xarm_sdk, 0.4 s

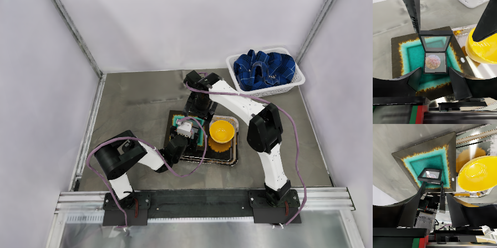R 322 5 129, 15 14 -98, -38 -91 -18, 74. L 290 43 34, 86 -35 -37, -37 -93 2, 79. Camera -167 7 938, 50 4 -86, -1 -100 -5
right.set_servo_cartesian([321.8, 5.1, 129.0, -169.3, -4.7, -23.3])
right.set_gripper_position(724)
left.set_servo_cartesian([290.2, 42.9, 34.2, 177.5, -68.0, -19.2])
left.set_gripper_position(775)

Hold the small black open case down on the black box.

right.set_servo_cartesian([321.8, 5.0, 129.0, -169.3, -4.7, -23.4])
right.set_gripper_position(722)
left.set_servo_cartesian([287.8, 43.1, 33.8, 178.2, -67.6, -19.9])
left.set_gripper_position(772)
